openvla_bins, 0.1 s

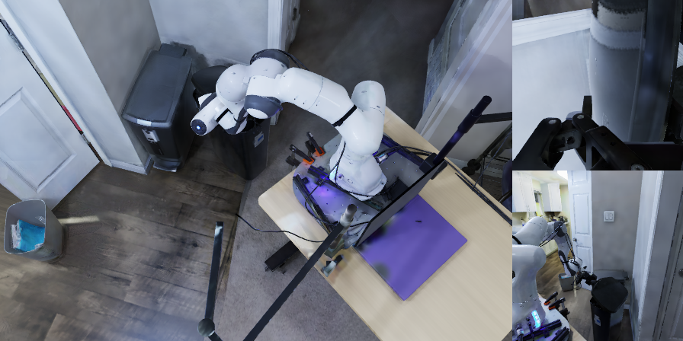R -131 -310 1960, 27 -41 87, -38 79 49, 69. Camera 1510, -1 -45 -89

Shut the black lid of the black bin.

125 137 136 131 129 126 228
